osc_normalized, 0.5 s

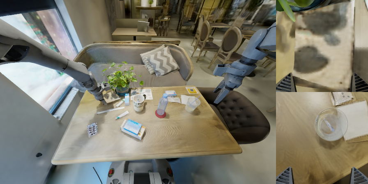R 472 -489 233, 0 0 -100, 88 -48 0, 94. L 609 323 49, 36 5 -93, -81 -49 -33, 93. Base. Camera 58 23 685, 71 0 -70, -1 -100 0

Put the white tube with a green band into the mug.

[0.000, 0.000, 0.000, 0.000, 0.000, 0.000, -0.59, -0.008, 0.001, -0.011, 0.001, 0.001, -0.006, -0.51, 0.000, 0.000, 0.000]
